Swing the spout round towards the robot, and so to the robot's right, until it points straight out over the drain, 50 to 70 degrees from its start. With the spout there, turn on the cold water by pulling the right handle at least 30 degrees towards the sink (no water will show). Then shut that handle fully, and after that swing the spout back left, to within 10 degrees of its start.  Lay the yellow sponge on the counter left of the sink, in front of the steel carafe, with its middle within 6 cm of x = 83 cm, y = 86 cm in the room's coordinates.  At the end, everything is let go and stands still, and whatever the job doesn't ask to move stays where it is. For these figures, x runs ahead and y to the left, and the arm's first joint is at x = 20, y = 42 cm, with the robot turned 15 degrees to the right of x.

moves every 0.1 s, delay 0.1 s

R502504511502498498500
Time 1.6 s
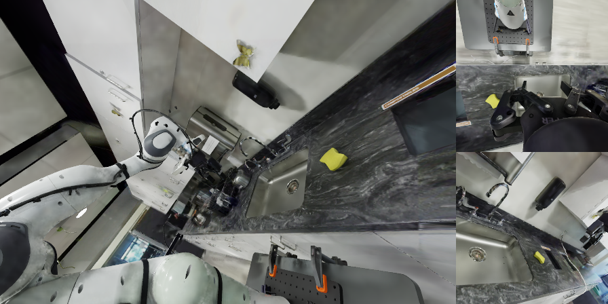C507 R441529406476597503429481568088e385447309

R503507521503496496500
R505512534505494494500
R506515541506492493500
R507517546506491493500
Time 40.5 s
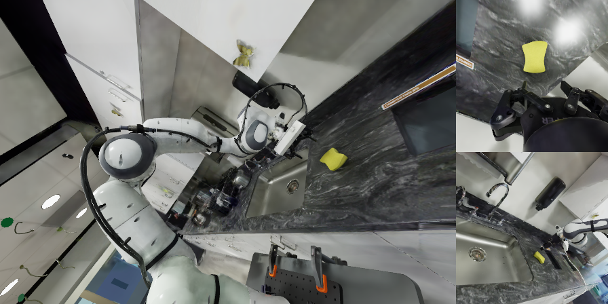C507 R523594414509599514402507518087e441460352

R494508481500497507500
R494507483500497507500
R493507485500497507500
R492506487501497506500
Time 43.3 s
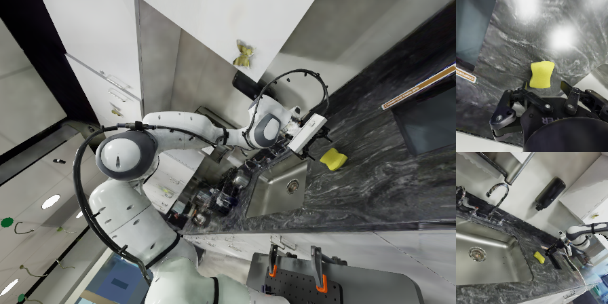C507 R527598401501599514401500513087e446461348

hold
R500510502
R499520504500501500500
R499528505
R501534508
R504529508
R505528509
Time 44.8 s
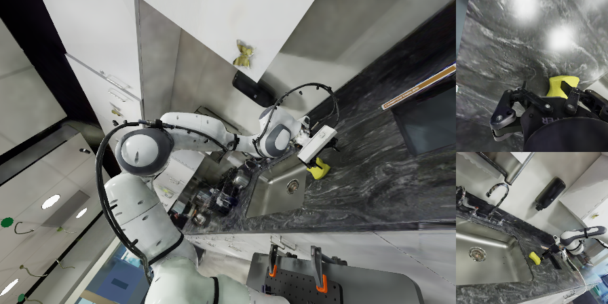C507 R524611402500599514401498513087e452467351

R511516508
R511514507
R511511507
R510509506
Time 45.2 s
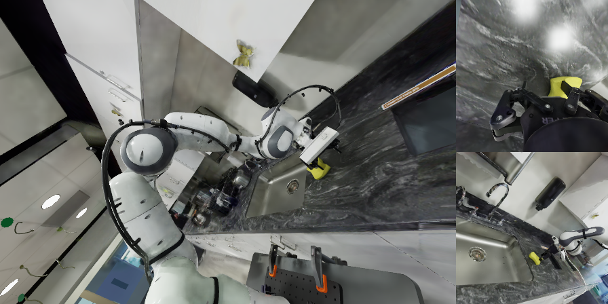C507 R524613402499599514401498513087e453469351

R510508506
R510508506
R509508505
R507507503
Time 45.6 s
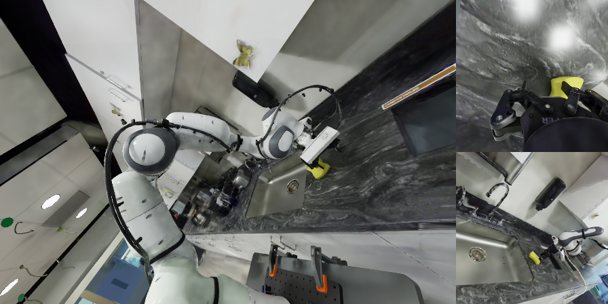C507 R525614404501599514401499513087e454469352

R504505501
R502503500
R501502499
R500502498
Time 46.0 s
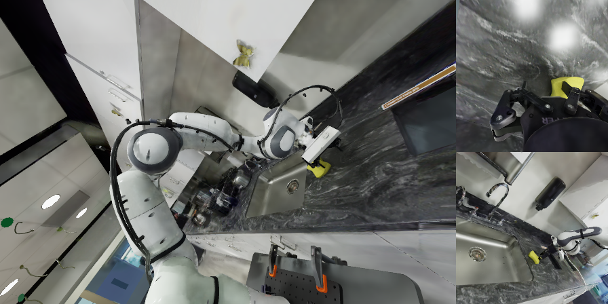C507 R526615404501599514401499514088e455471353

R500502498
R500492498
R500481498
R499469499
R496459499
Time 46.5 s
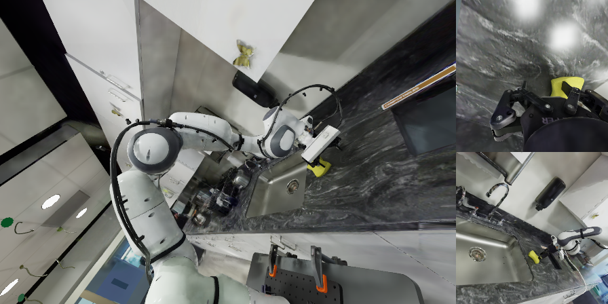C507 R527614405502599515401500514088e454470353

R483457503499498501500
R472459507498496501500
R471469504498496502500
R465478504498495502500
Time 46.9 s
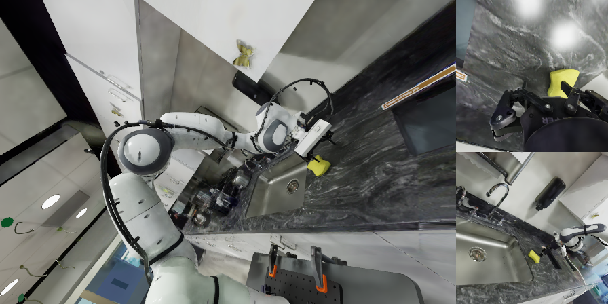C507 R527606408504599515401502513088e451467352

R465484502498495502500
R466488501498495502500
R470488499498496502500
R474488499499496501500
